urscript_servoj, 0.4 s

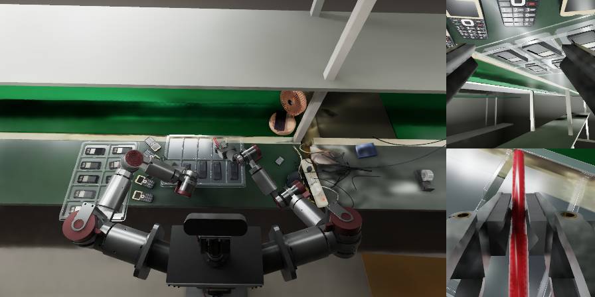R joints 153 -102 -103 -43 1 60 12, 595 1 32, 64 29 -72, 42 -91 1, 12. L joints 1 87 28 -87 -74 111 16, 434 365 88, 39 72 -58, -88 48 1, 69. Camera -163 -8 1319, 50 -1 -87, 1 -100 2
servoj([2.6708, -1.7837, -1.8035, -0.7425, 0.0223, 1.0542, 0.2134]) # right
rq_move(218) # right
servoj([0.0181, 1.5239, 0.4822, -1.5264, -1.2996, 1.9362, 0.2804]) # left
rq_move(43) # left

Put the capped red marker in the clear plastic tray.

servoj([2.6649, -1.7837, -1.8076, -0.7231, 0.0221, 1.0293, 0.2167]) # right
rq_move(176) # right
rq_move(40) # left
